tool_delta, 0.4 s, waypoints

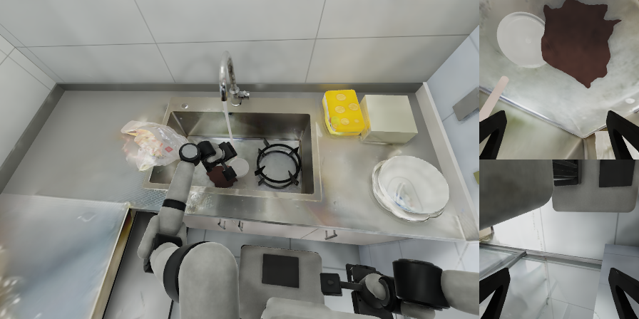R 229 652 -98, -9 93 -35, 16 37 92, 89. L -158 771 379, -5 98 20, -86 6 -51, 89. Camera 933, -9 89 44, 99 10 0

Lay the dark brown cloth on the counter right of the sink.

R500500500 L520493586493501490500
